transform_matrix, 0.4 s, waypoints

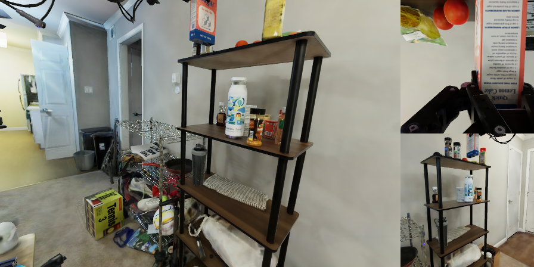R 669 28 507, 96 -6 -26, 6 100 0, 36. Camera 217 -462 167, 67 71 -22, 73 -68 4
matrix: -0.264 0.060 0.963 0.669 0.013 0.998 -0.059 0.028 -0.964 -0.003 -0.265 0.507; gripper: 0.036

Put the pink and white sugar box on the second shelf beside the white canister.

matrix: -0.270 -0.007 0.963 0.638 0.001 1.000 0.007 0.028 -0.963 0.002 -0.270 0.427; gripper: 0.000
